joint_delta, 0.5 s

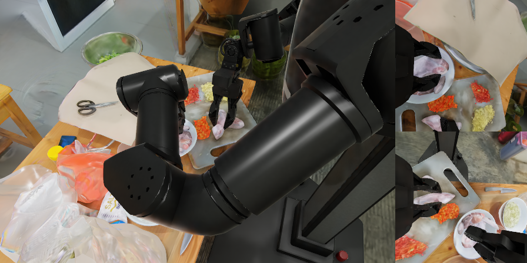R joints -12 -37 59 -133 34 69 65, 242 -41 23, 1 38 -93, 100 -3 0, 26. L joints -51 39 -71 -111 70 70 23, 396 61 32, 29 -26 -92, -85 -51 -12, 46. Camera 115 524 715, 21 -58 -78, -94 -34 0

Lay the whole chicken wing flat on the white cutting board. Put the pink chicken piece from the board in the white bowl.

R474495516467517542532490 L488504533476562539539491
